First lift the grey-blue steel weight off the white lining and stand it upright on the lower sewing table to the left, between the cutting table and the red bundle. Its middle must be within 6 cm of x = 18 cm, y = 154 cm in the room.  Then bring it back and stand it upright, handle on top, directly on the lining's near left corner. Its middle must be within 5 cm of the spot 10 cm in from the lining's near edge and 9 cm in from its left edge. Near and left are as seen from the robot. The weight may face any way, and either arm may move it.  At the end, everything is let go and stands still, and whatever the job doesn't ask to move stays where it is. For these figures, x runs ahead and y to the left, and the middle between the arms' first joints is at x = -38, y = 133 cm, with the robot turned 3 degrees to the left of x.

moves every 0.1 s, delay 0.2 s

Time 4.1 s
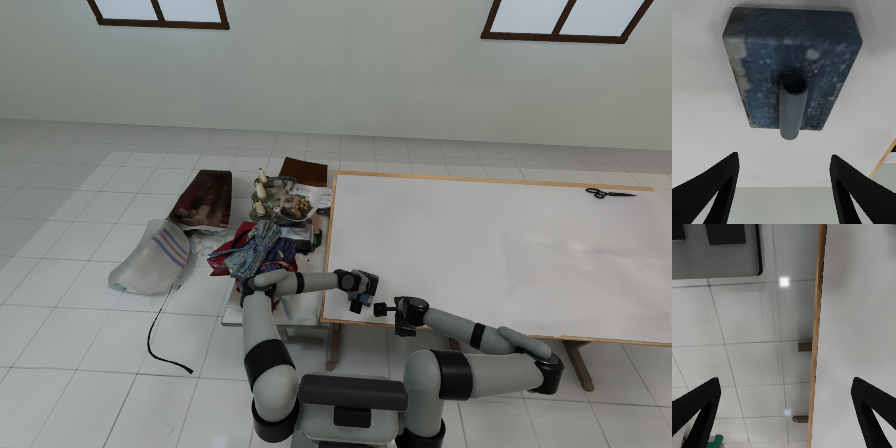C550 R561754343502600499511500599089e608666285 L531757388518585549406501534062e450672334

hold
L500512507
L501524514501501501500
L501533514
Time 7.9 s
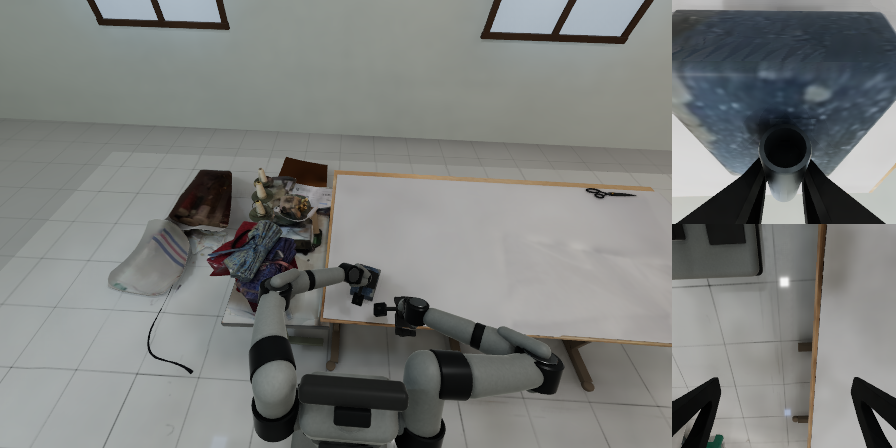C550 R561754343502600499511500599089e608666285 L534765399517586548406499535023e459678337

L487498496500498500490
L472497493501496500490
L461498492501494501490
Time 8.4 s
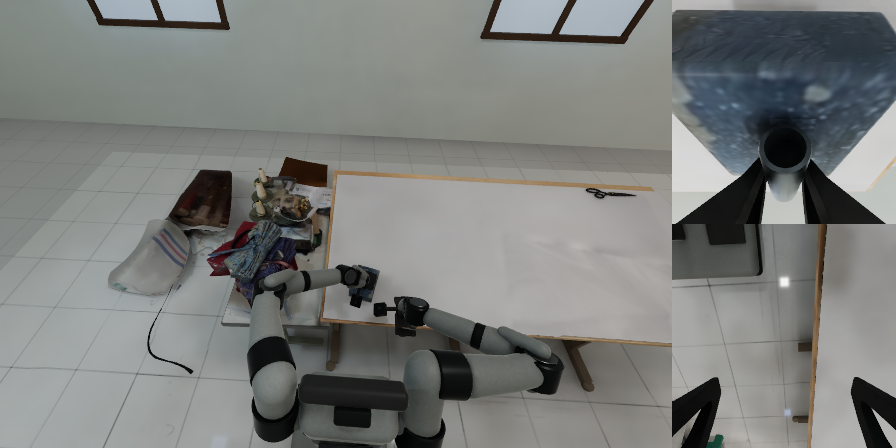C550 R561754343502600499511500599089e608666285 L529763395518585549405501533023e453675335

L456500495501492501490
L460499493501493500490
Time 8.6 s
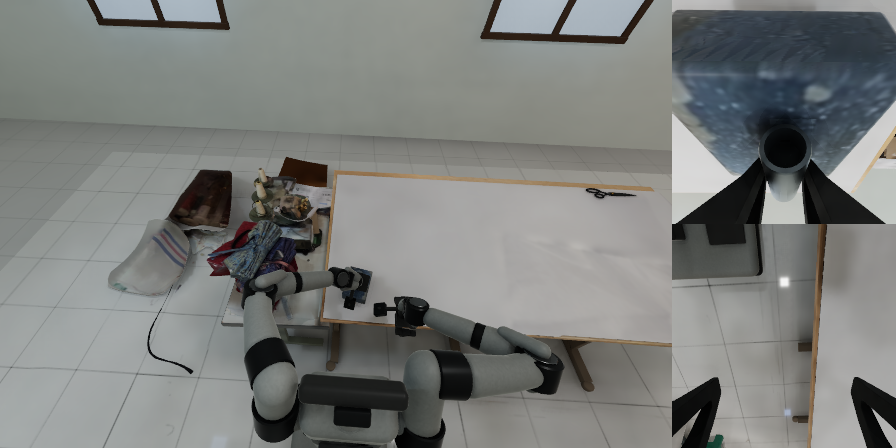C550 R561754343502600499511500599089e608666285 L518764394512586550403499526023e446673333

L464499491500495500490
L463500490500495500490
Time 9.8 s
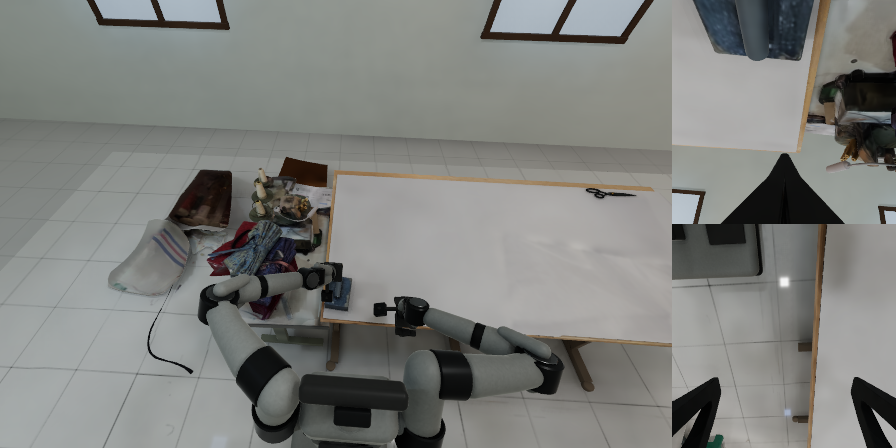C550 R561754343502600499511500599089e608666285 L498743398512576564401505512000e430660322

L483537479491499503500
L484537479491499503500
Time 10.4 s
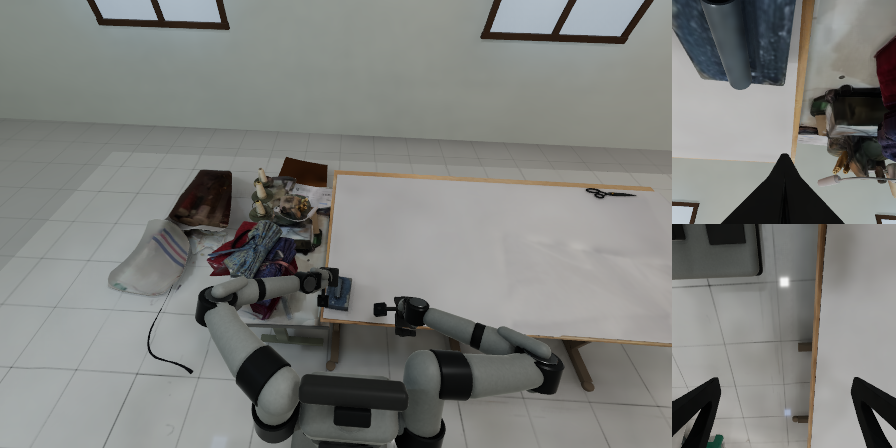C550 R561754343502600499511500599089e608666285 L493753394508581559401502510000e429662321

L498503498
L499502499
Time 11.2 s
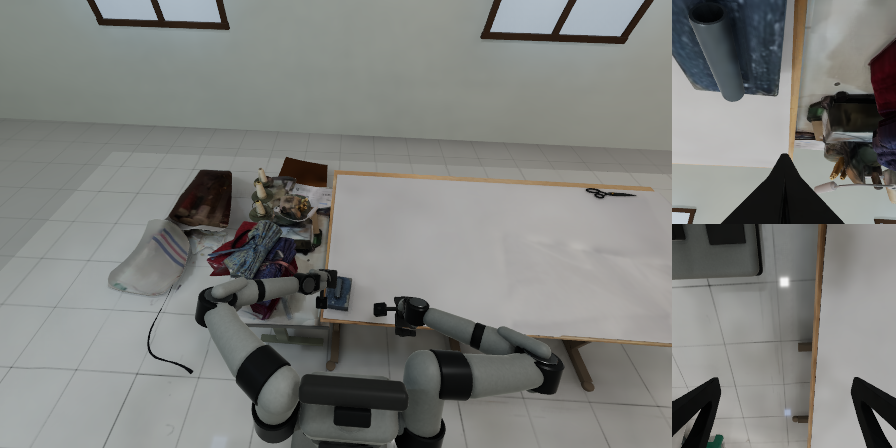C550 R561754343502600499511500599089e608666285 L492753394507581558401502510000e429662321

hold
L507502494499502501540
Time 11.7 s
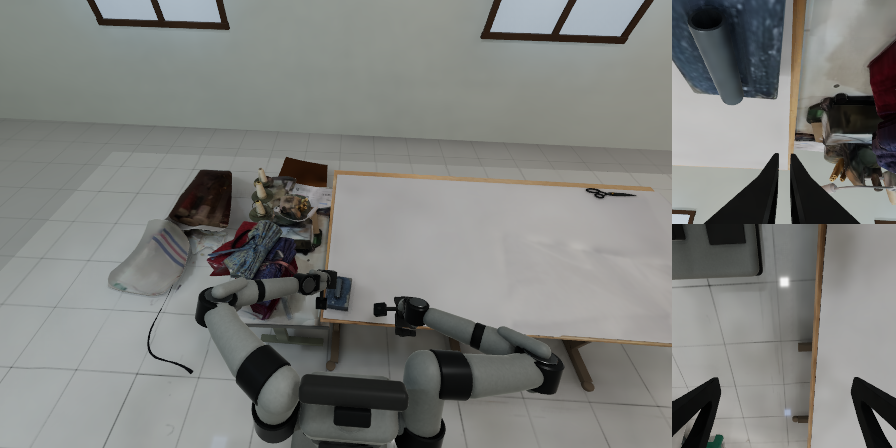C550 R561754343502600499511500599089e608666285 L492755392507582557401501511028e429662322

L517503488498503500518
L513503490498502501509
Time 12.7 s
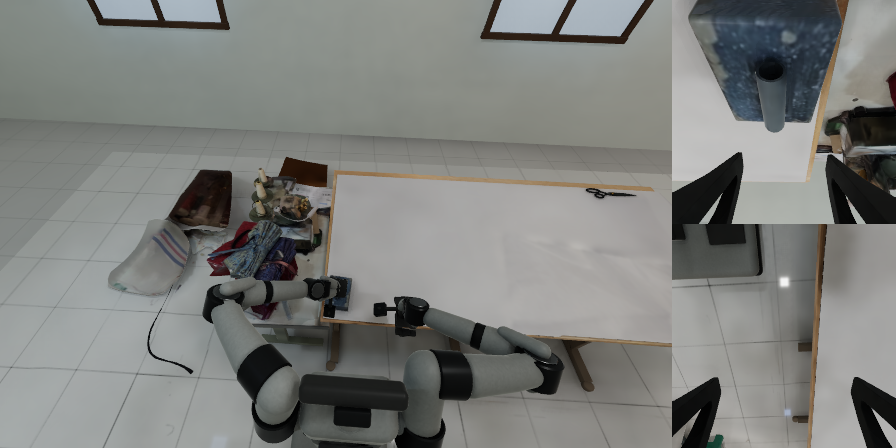C550 R561754343502600499511500599089e608666285 L502757385509584553401500517056e432664324

L505500496
L504500497
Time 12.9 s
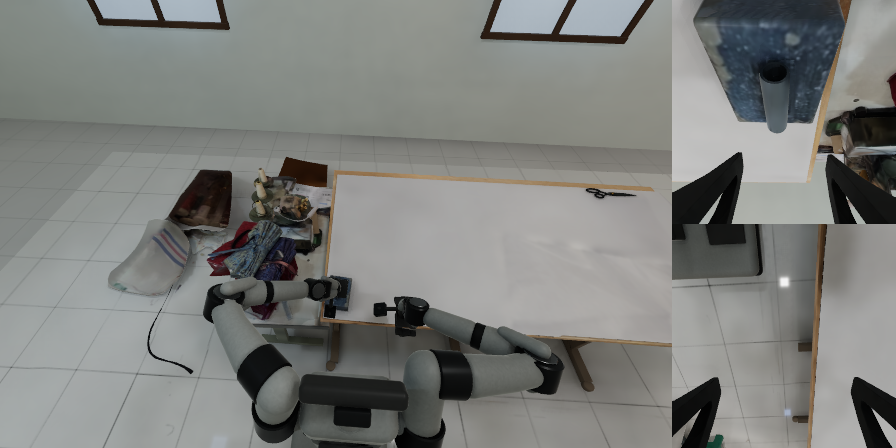C550 R561754343502600499511500599089e608666285 L502757385509584553401499517056e432664324

L503500498
L503499498
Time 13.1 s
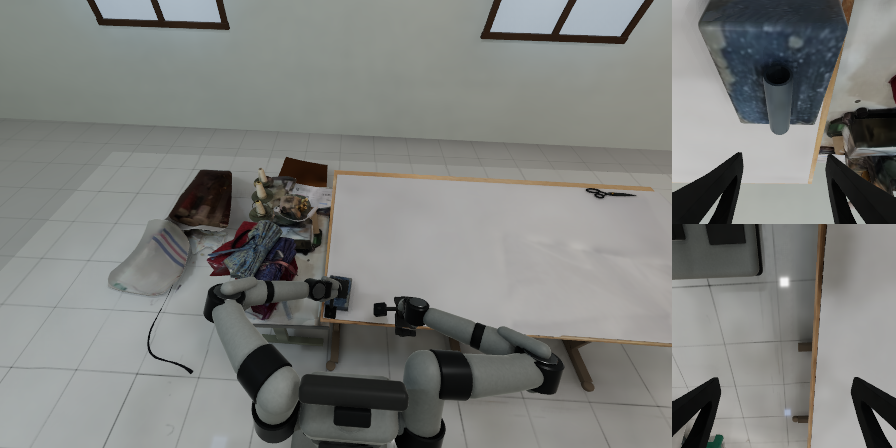C550 R561754343502600499511500599089e608666285 L503757385509584553402499518056e432664324

L502499499
hold
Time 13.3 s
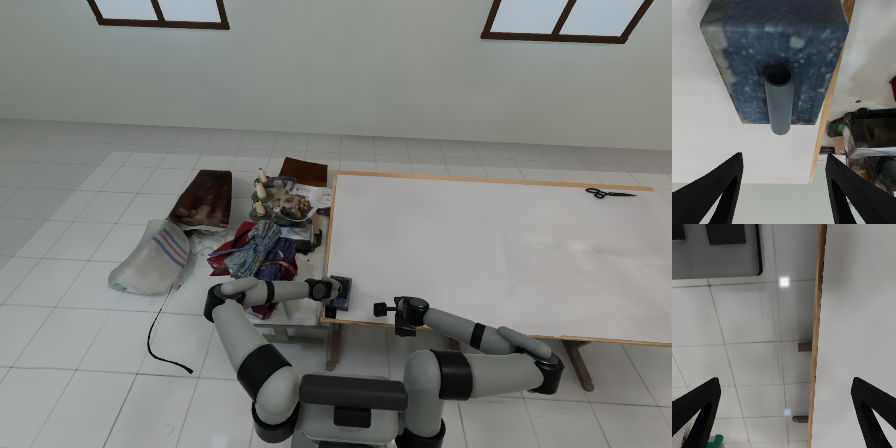C550 R561754343502600499511500599089e608666285 L503757384509585553402500518056e432664324

hold
hold
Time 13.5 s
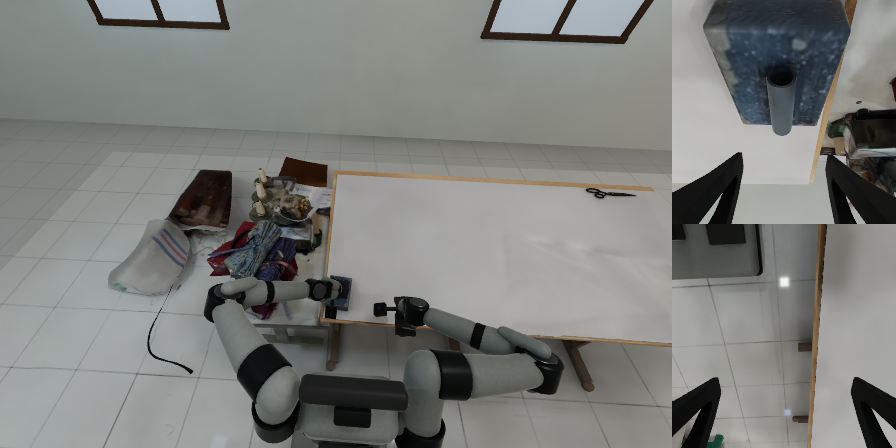C550 R561754343502600499511500599089e608666285 L503758384509585552402500518056e433664325

L502512505
L503525509
L503533512
L504530512
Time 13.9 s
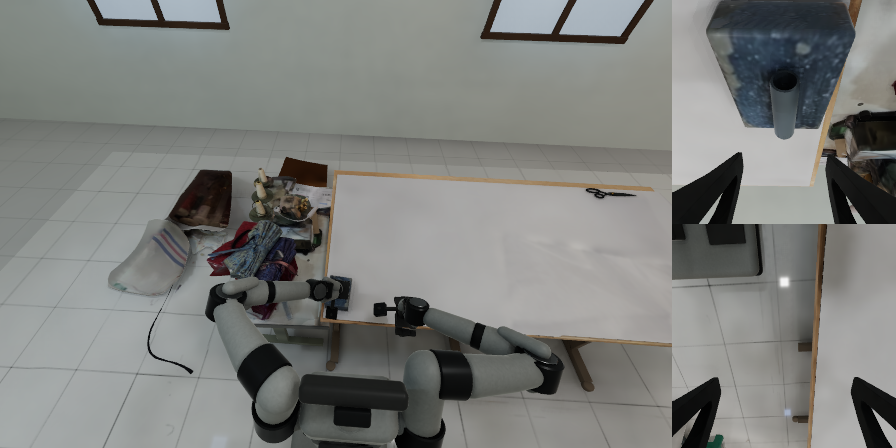C550 R561754343502600499511500599089e608666285 L503764385508585551402499518056e435668326

L505523510
L505517508
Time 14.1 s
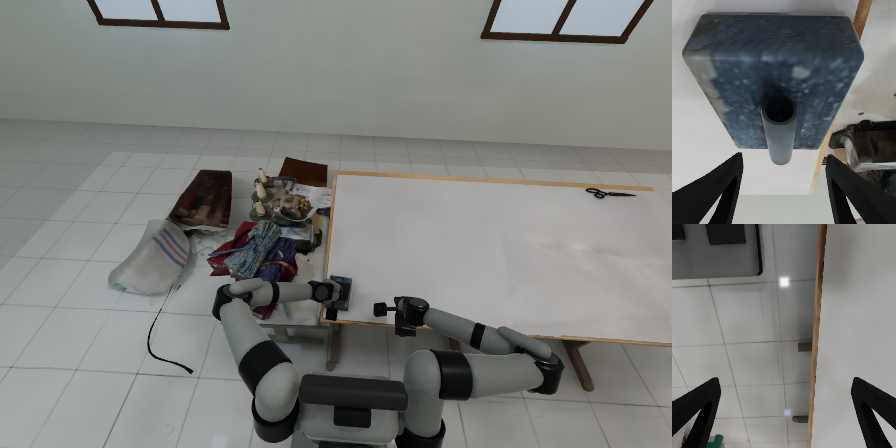C550 R561754343502600499511500599089e608666285 L504770387508586551402498518056e437672328

L503510508
L502506508
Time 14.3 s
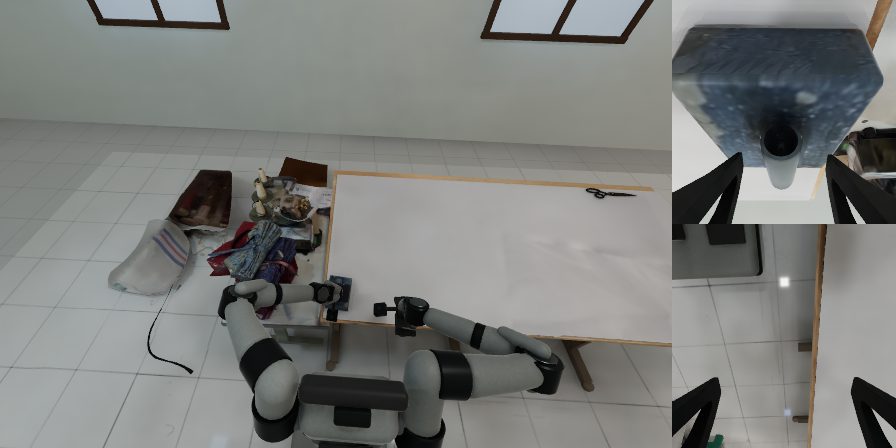C550 R561754343502600499511500599089e608666285 L504772387508586551402498518056e438674329

L501502506501500498460
L501500505501500498460
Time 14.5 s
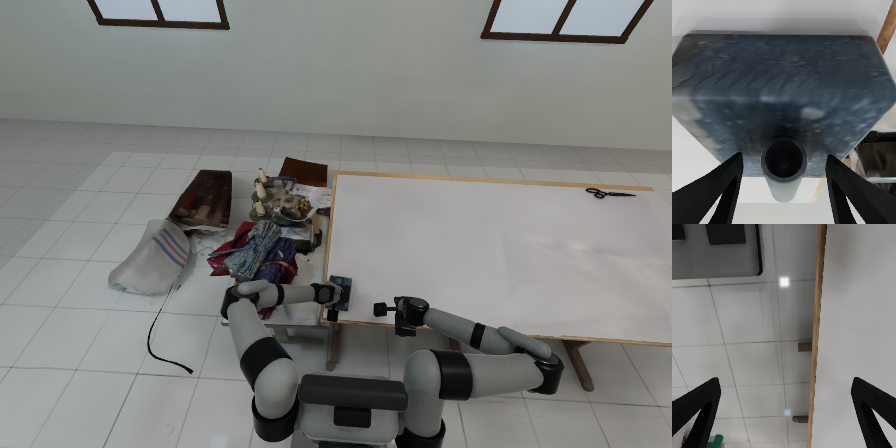C550 R561754343502600499511500599089e608666285 L504774388508586551402499518056e438676329

L499499504501500499460
L500500503501500499476
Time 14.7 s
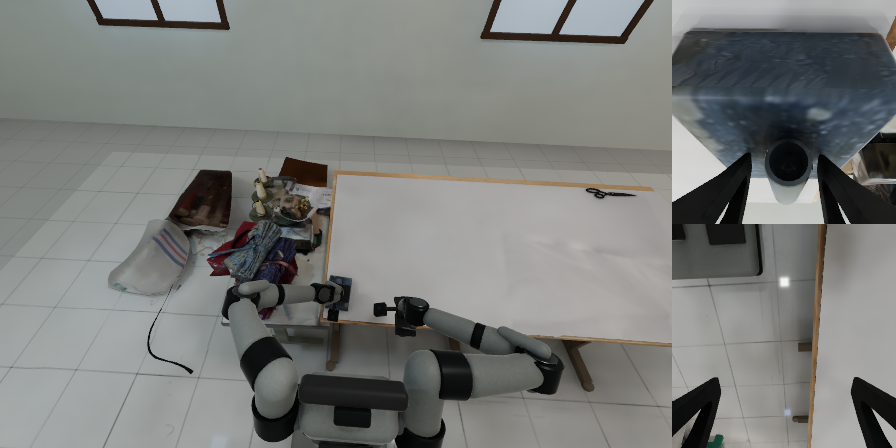C550 R561754343502600499511500599089e608666285 L505774388509586551402499518025e438676329

L500500503501500499478
L500500503501500499478
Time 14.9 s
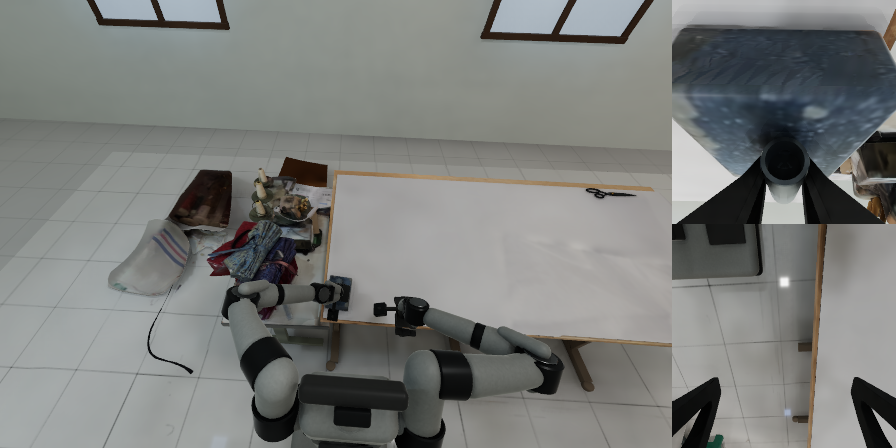C550 R561754343502600499511500599089e608666285 L505774388509586551402499518023e438676329

L500500503501500499478
L503490506
L505480509
L508472511
L510463516
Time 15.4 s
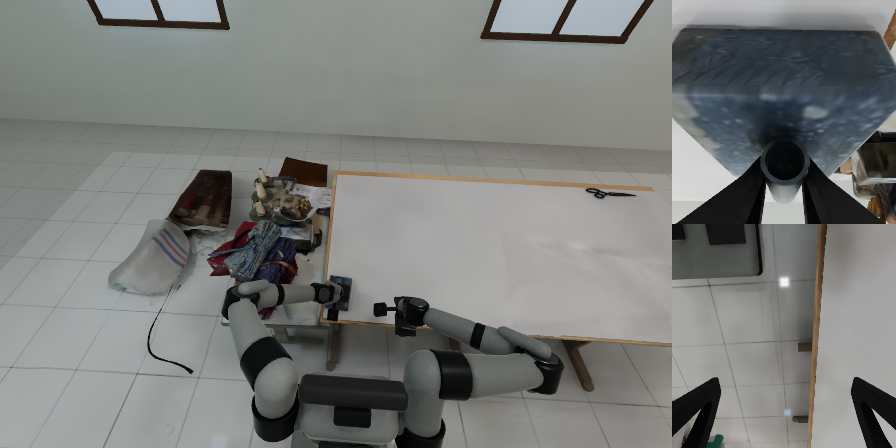C550 R561754343502600499511500599089e608666285 L505774388508586550402499518023e438675329

L511465518504500499490
L511468521506500498490
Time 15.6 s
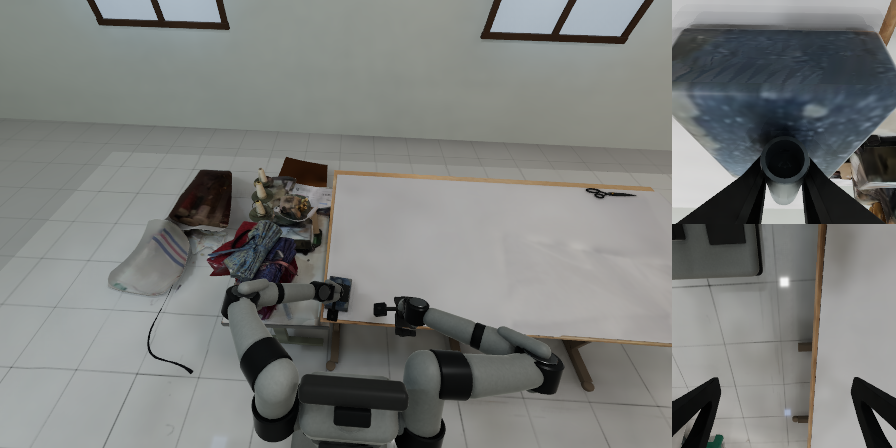C550 R561754343502600499511500599089e608666285 L504773386507589546402499518023e438674329

L511469524508500497490
L511469524508500497490
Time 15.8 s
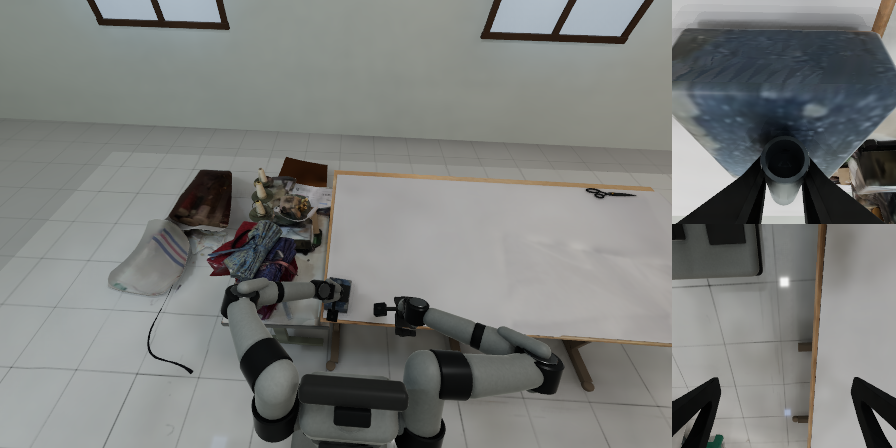C550 R561754343502600499511500599089e608666285 L504773386506589545402498518023e438674329

L511469524508500497490
L511469524508500497490
L510473520507500498490
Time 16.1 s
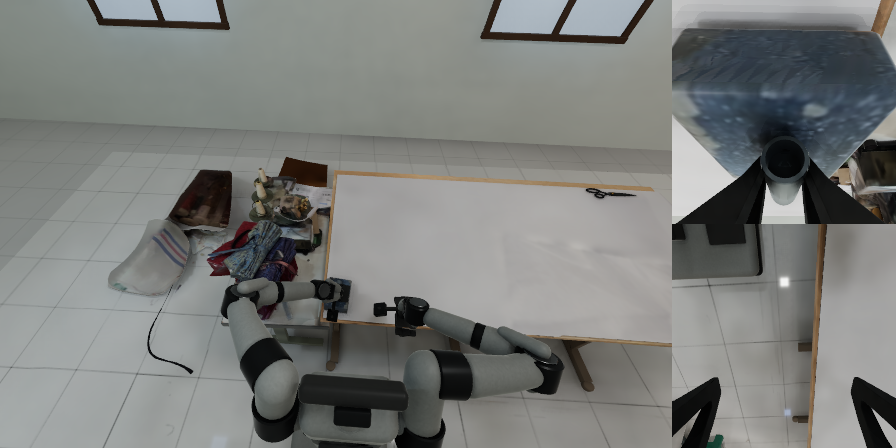C550 R561754343502600499511500599089e608666285 L504772386507589545402498518023e438673329

L509479515505500498490
L507485511504500498490
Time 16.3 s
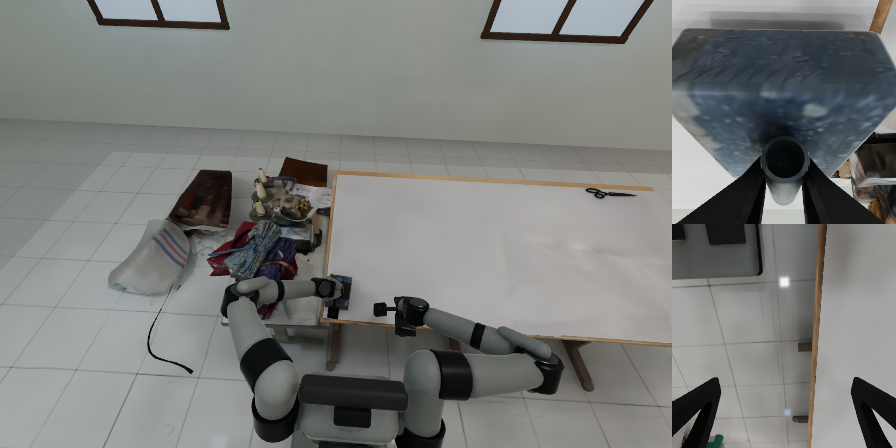C550 R561754343502600499511500599089e608666285 L505769389507588548402499517023e439672329

L504491507
L502496503
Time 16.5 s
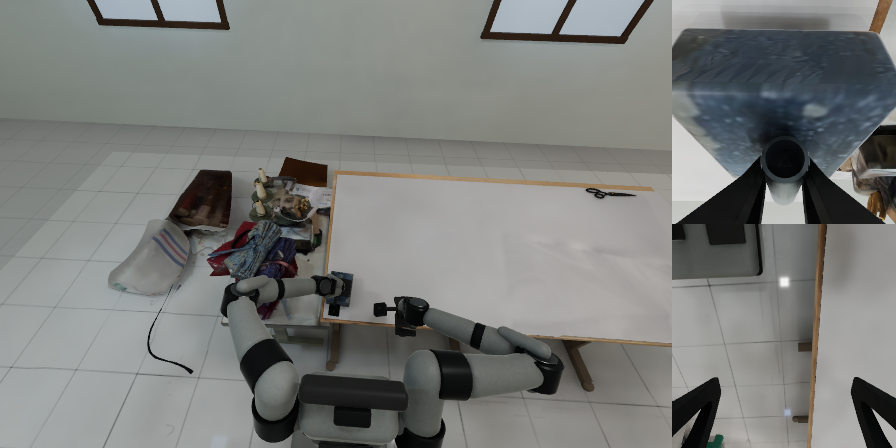C550 R561754343502600499511500599089e608666285 L506766391508587549402500517023e439672329

L501498501
L501498501
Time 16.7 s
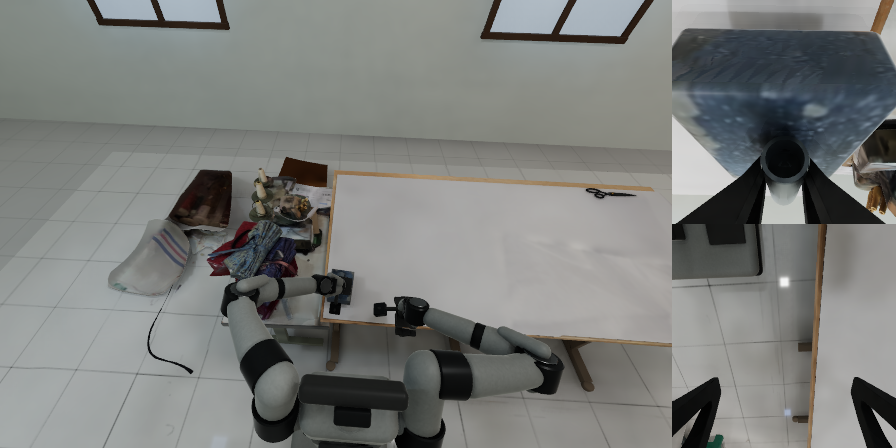C550 R561754343502600499511500599089e608666285 L507766391509586550402500517023e439671329

L500498501
L500499502
L500499502
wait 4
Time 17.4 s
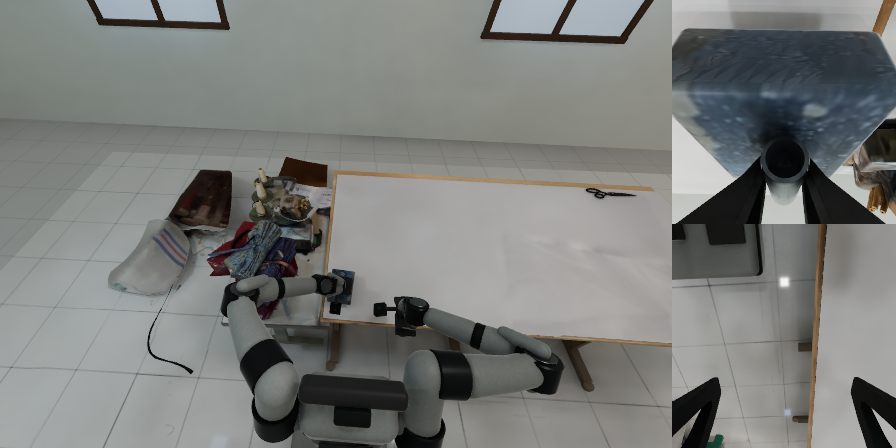C550 R561754343502600499511500599089e608666285 L507765391509586550402500518023e439671329

L485498496500498501490
L472497492500496501490
L461498488500495501490
L454503486499494501490
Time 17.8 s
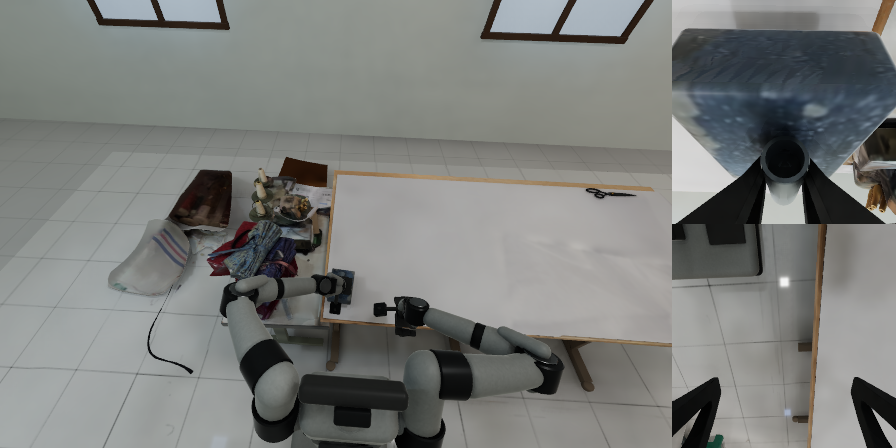C550 R561754343502600499511500599089e608666285 L505763390510585551401501517023e436670328

L456504485498495502490
L461502484498496501490
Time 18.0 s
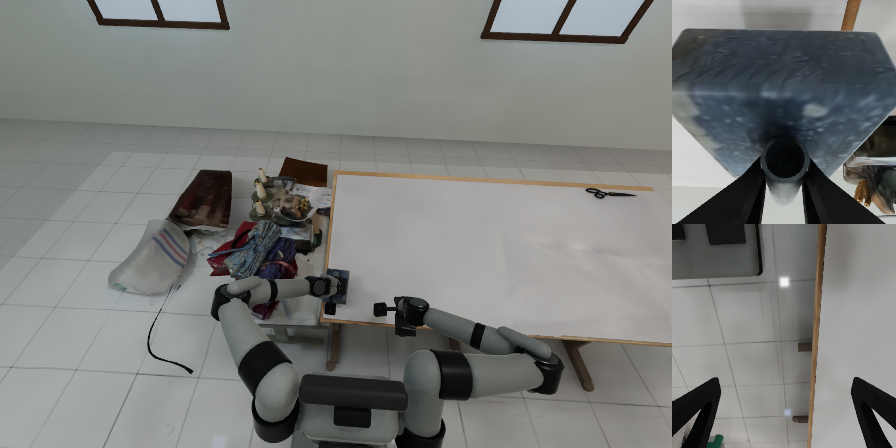C550 R561754343502600499511500599089e608666285 L497763389507585552401501512023e432667325

L463500486
L466499486500498500490
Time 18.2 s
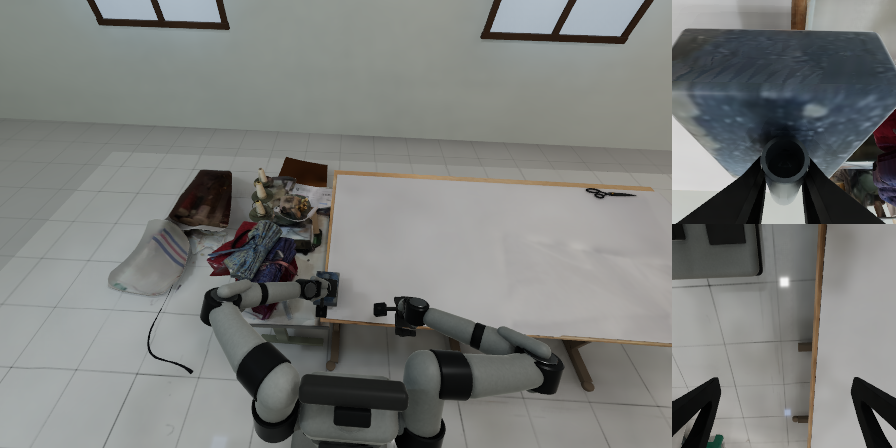C550 R561754343502600499511500599089e608666285 L488764387504586551400499509023e428665321

L464504486
L460508485
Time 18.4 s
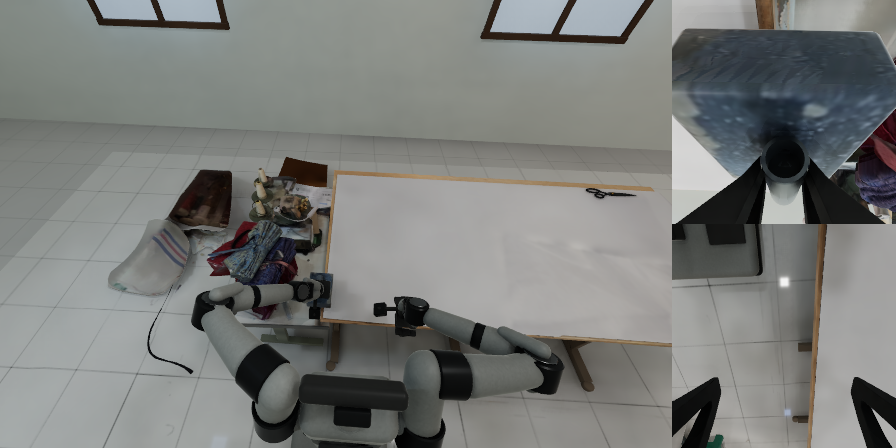C550 R561754343502600499511500599089e608666285 L483762385505585552400500509023e425663318

L468509488
L473516489
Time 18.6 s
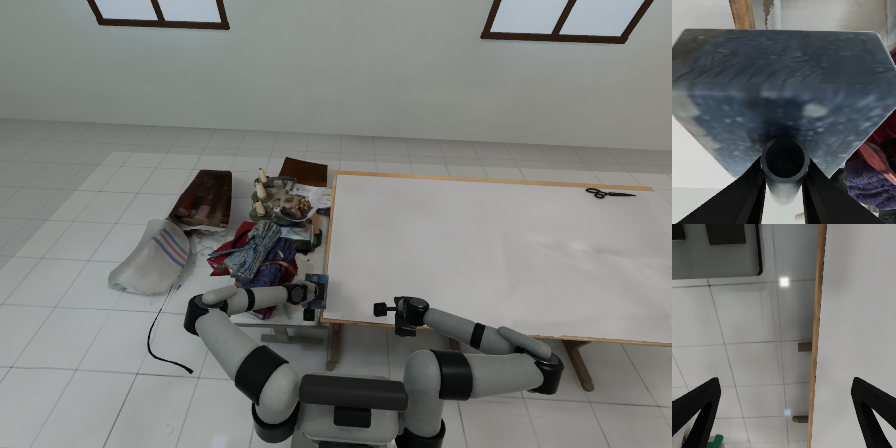C550 R561754343502600499511500599089e608666285 L477763384505585552400501509023e423662315

L478522491
L485534492
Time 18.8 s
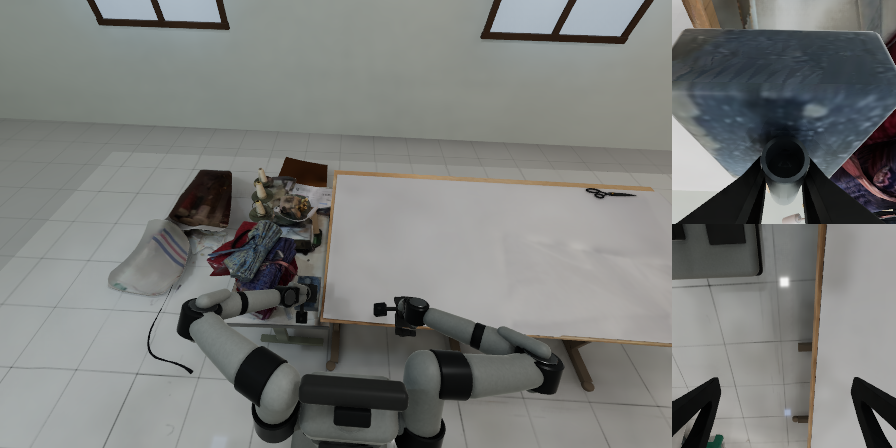C550 R561754343502600499511500599089e608666285 L470764383503585552400499507023e421662313

L488545491497499500490
L490538490496499501490
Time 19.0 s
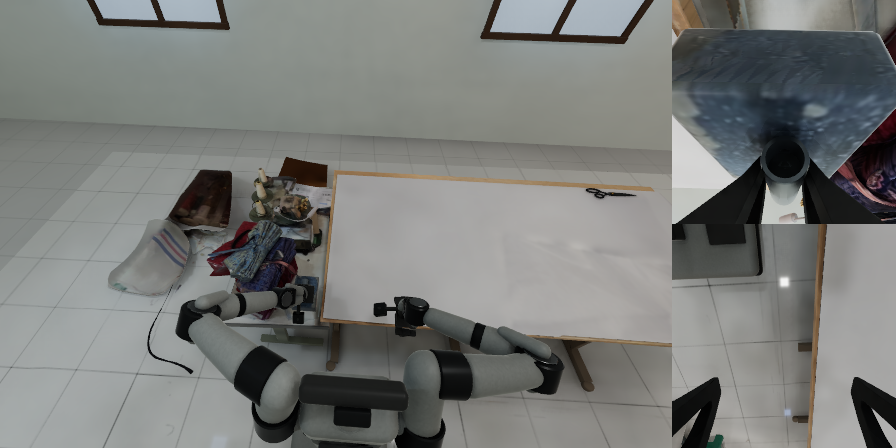C550 R561754343502600499511500599089e608666285 L469768383505584554400501508023e421664314

L495534497497500501490
L500533507
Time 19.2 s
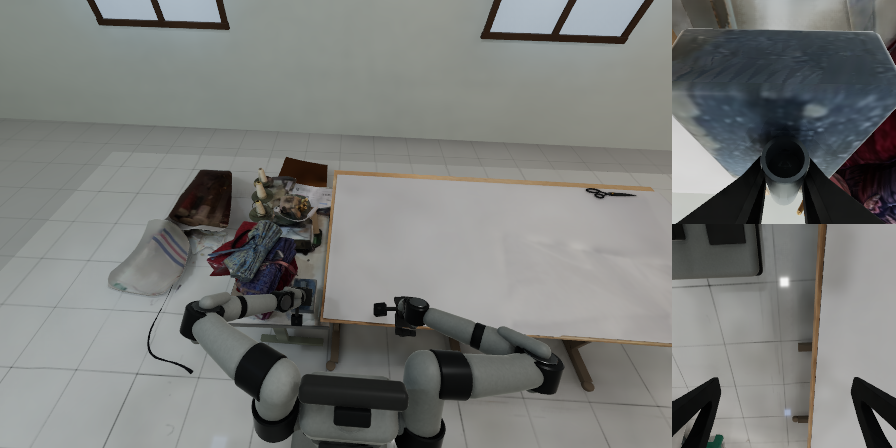C550 R561754343502600499511500599089e608666285 L466776383503585552400499507023e421668315

L501529510
L499525514
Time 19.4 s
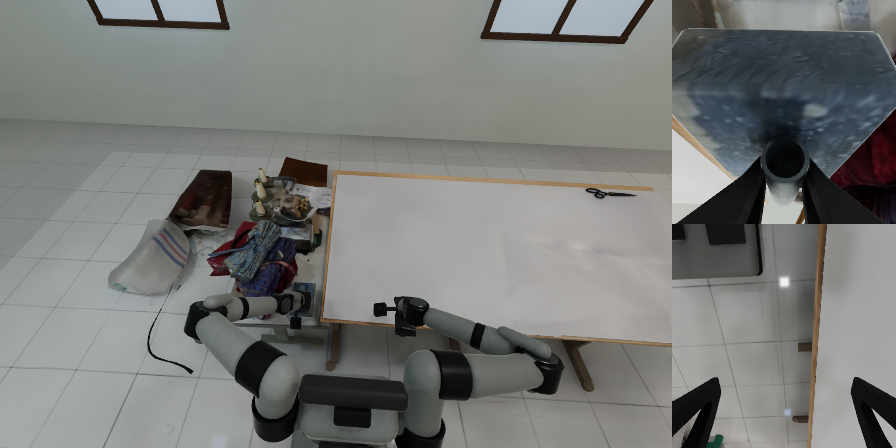C550 R561754343502600499511500599089e608666285 L466781385504585552400499508023e423672318

L500524520
L499525524
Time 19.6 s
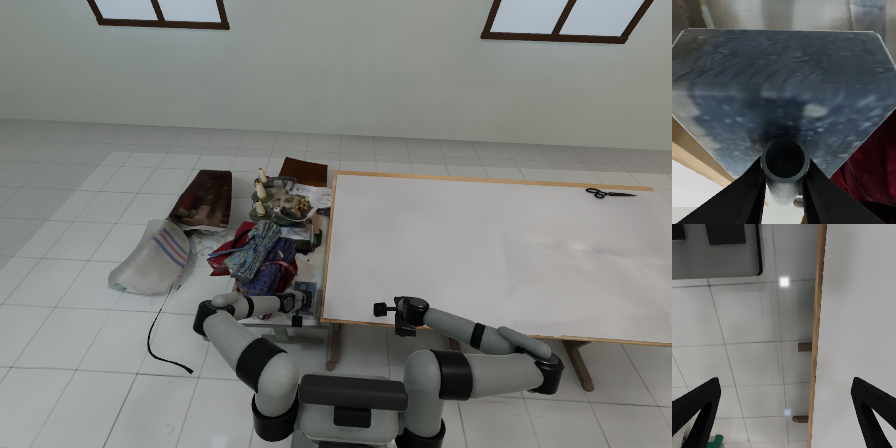C550 R561754343502600499511500599089e608666285 L467785388504585552400500508023e425676320

L500522521
L500521515
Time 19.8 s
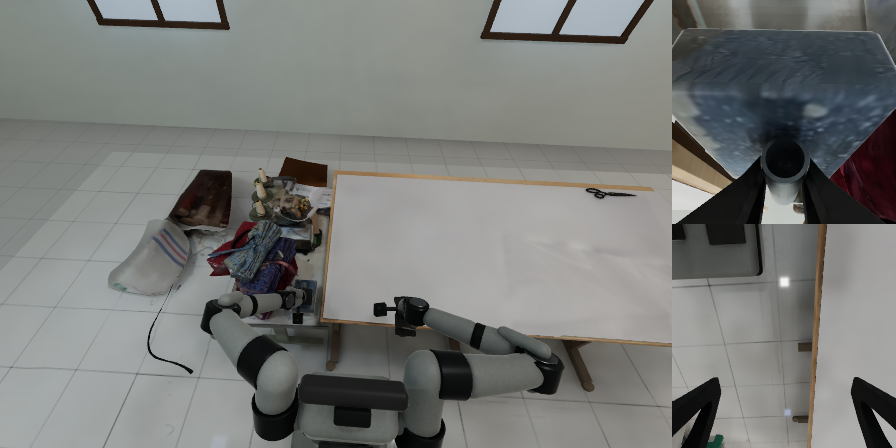C550 R561754343502600499511500599089e608666285 L466789395503585553400499507023e428680323

L502521510
L502519506497500500490
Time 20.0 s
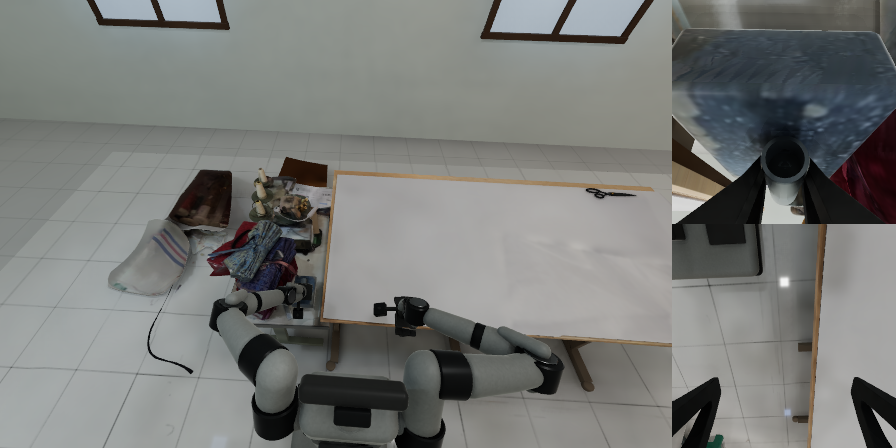C550 R561754343502600499511500599089e608666285 L466792401503585553400499507023e432684325

L501514502
L499512500
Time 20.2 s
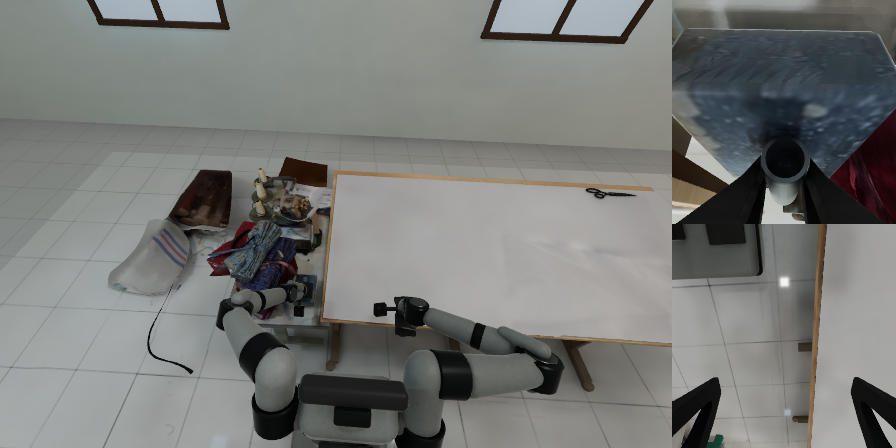C550 R561754343502600499511500599089e608666285 L467794402503585553400499507023e434686326

L498512499
L499513498
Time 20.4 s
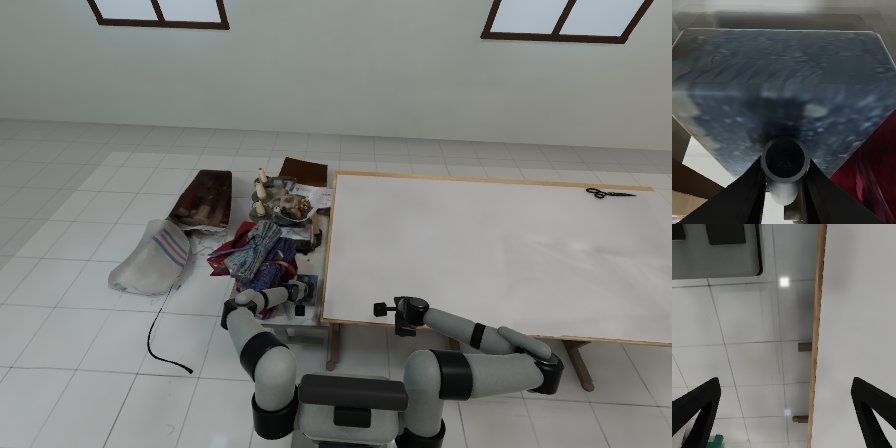C550 R561754343502600499511500599089e608666285 L467796403504585552400500508023e435688327

L498512497
L498511496
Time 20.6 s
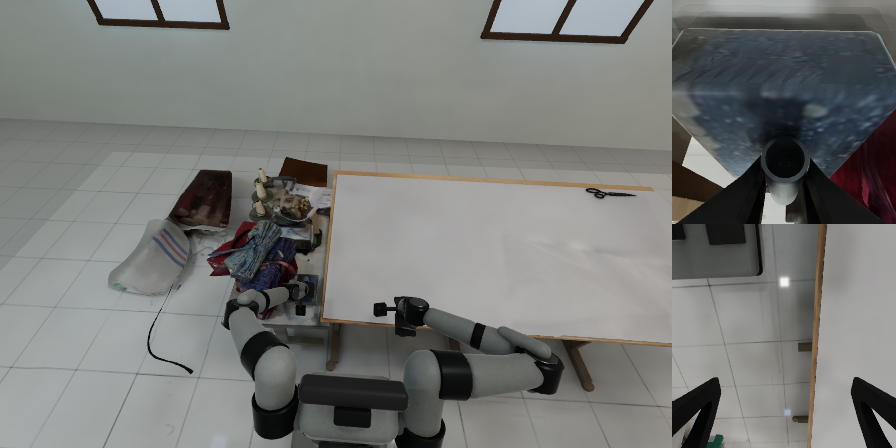C550 R561754343502600499511500599089e608666285 L468797404504585553400500508023e436690328

L498510496
L498509497
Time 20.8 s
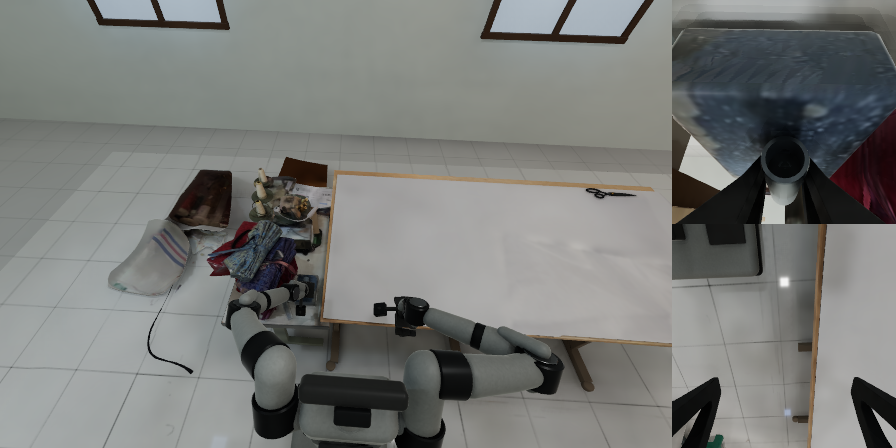C550 R561754343502600499511500599089e608666285 L467799404504585552400500507023e437691328

L498509497
L499508497
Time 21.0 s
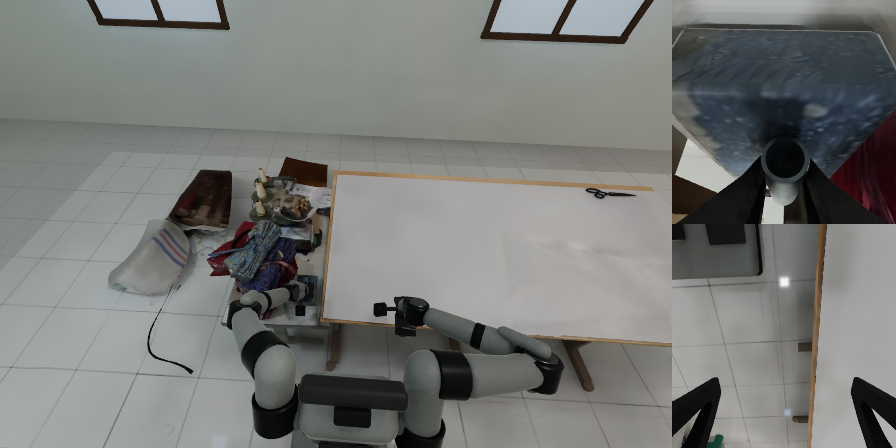C550 R561754343502600499511500599089e608666285 L467799404503585553400499507023e437692328

L499507495
L499507493
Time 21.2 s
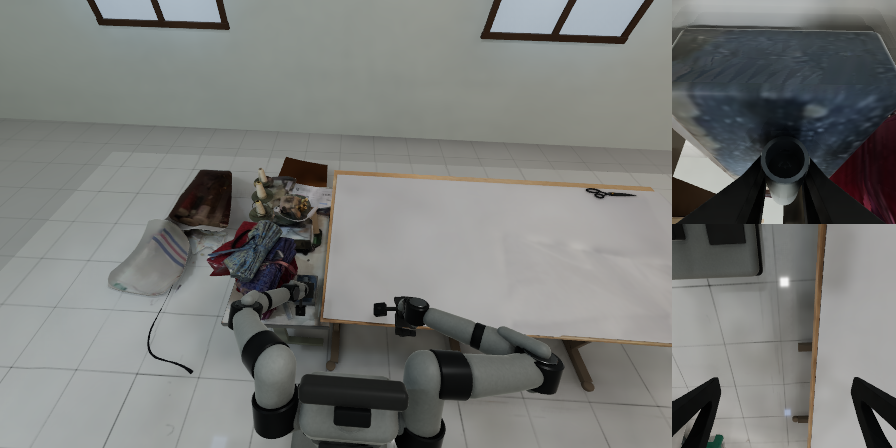C550 R561754343502600499511500599089e608666285 L467800405503585553400500507023e438692328

L498507493
L498507493
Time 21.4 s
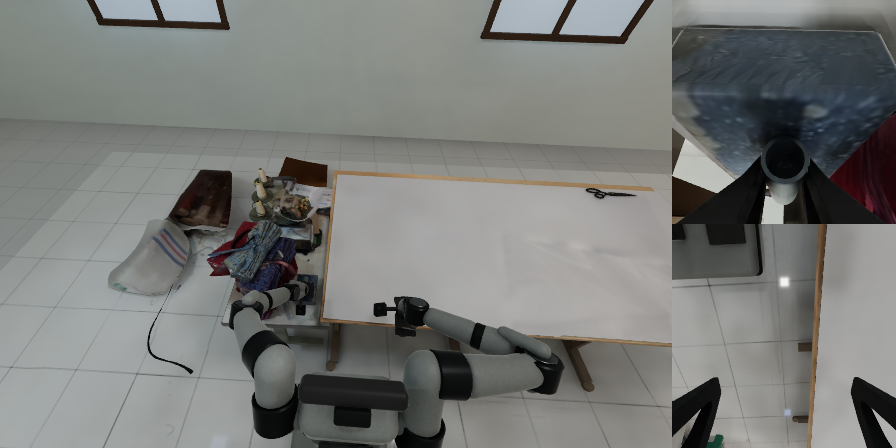C550 R561754343502600499511500599089e608666285 L467800405503585553400500507023e438692328

L498507493
L499507493
L499506493
L499506493
L498506494
L498505495
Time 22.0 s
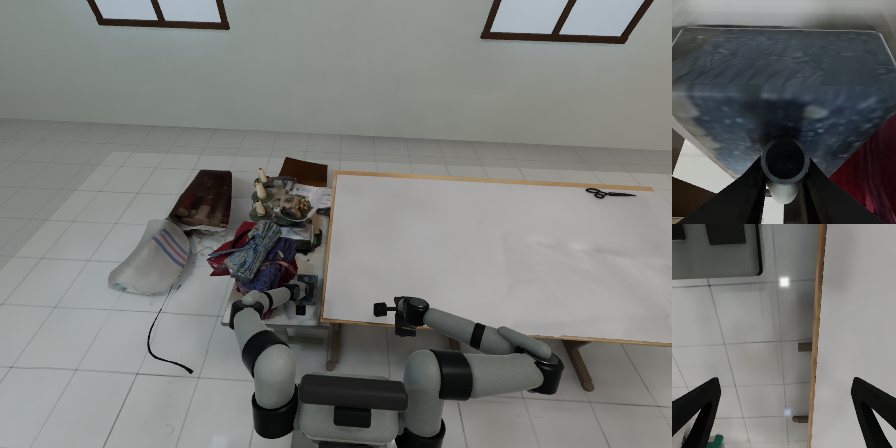C550 R561754343502600499511500599089e608666285 L467800405503585553400500507023e438692328

L499504495
L500504495
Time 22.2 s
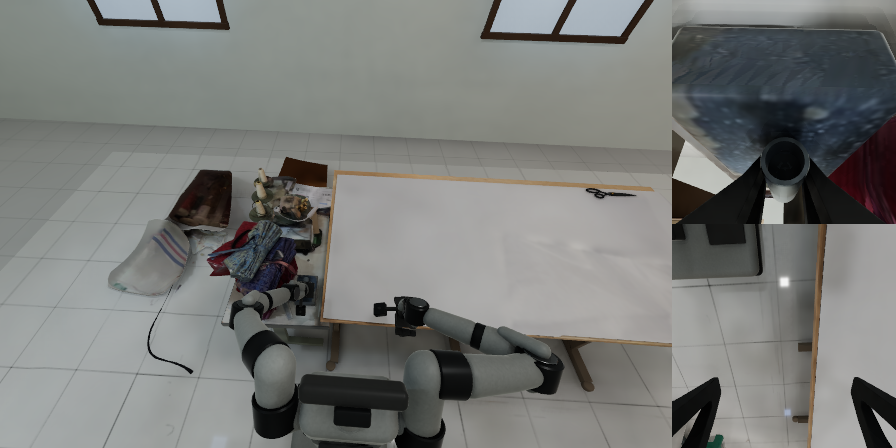C550 R561754343502600499511500599089e608666285 L467800405504585553400500507023e438692328

L498504496
L499504496
L499503496
L499503496
L499502498
L499502498
L499502498
L500502498
L499502498
L499502498
L499502499
L500502499
L501501498
L501501498
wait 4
L500501499500500500536
L501501499500500500536
L501501499500500499532
L499501500500500500512
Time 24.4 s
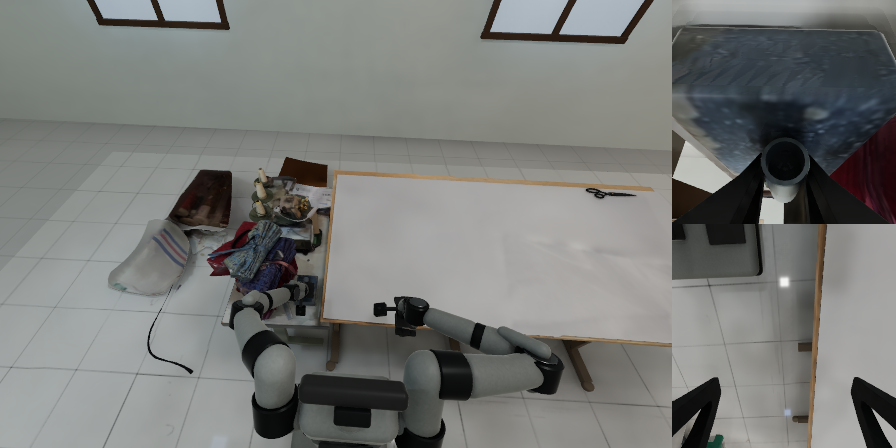C550 R561754343502600499511500599089e608666285 L467800405504585552400500508046e438692328

hold
hold
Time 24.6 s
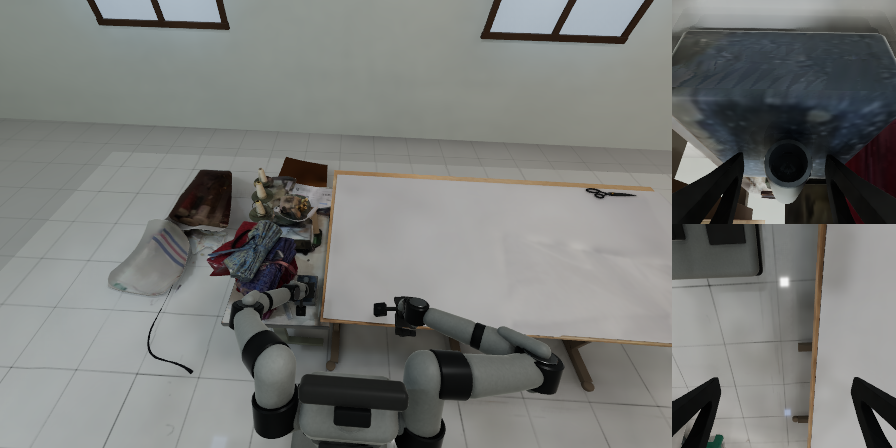C550 R561754343502600499511500599089e608666285 L467800405504585552400500508056e438692328

hold
L499491495
L499483490
L497475487
